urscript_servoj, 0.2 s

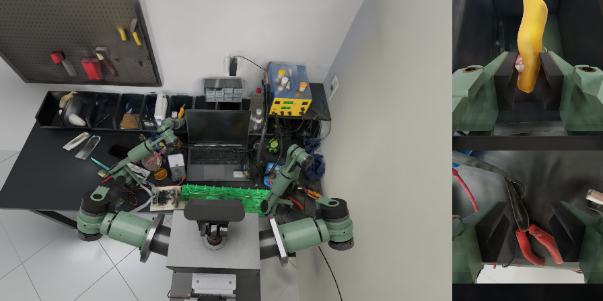R joints 133 -113 -59 -120 -64 142 -64, 304 -362 59, -14 -14 -98, 25 -96 11, 36. L joints 39 79 -51 -89 -11 87 -54, 691 260 112, 69 -3 -72, -5 -100 -1, 18. Camera -185 -22 1294, 50 0 -87, 3 -100 2
servoj([2.3137, -1.9729, -1.0232, -2.0857, -1.1123, 2.4772, -1.1238]) # right
rq_move(135) # right
servoj([0.6791, 1.3841, -0.8861, -1.5461, -0.1980, 1.5131, -0.9366]) # left
rq_move(193) # left

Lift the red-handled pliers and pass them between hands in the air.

servoj([2.3191, -1.9719, -1.0002, -2.0819, -1.1201, 2.4831, -1.2088]) # right
rq_move(134) # right
servoj([0.6838, 1.3841, -0.8853, -1.5524, -0.1960, 1.5071, -0.9361]) # left
rq_move(255) # left
